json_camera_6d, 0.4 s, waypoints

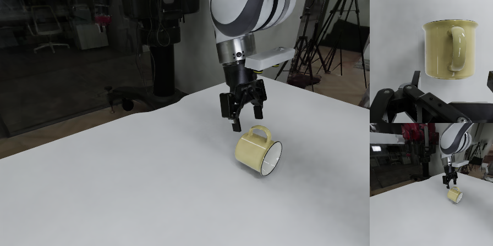R 166 7 582, 23 93 27, -76 35 -55, 88. Camera 421, -2 -85 -52
{"arm": {"position": [0.166, 0.007, 0.582], "rotation": [0.605, 0.082, -0.792, -0.761, 0.351, -0.545], "gripper": 0.088}}

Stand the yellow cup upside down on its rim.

{"arm": {"position": [0.154, 0.020, 0.603], "rotation": [0.519, -0.155, -0.840, -0.767, 0.350, -0.538], "gripper": 0.088}}
